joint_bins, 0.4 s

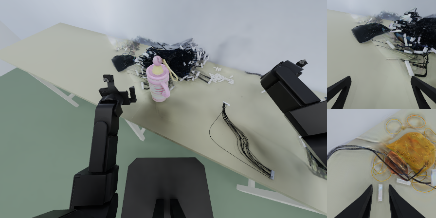R joints -33 43 29 -77 -39 -73 66, 587 -533 39, 28 -51 -81, -88 -47 -1, 26. L joints -2 -4 0 112 6 1 -40, 558 218 61, 94 -1 -34, -1 -100 3, 99. Torso joints 115. Base. Camera 218 24 447, 50 0 -86, -1 -100 0

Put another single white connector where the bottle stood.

130 127 127 129 128 129 127 71 128 128 128 128 128 128 128 252 128 128 128 128
